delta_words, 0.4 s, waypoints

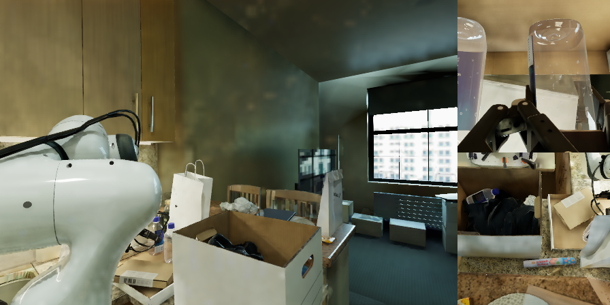R -370 427 1101, 50 60 62, -78 0 63, 58. Camera 514, 0 0 100, 100 1 0

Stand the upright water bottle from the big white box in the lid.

R left 8 down 7 away 8 tipaway 2 ccw 2 close 40
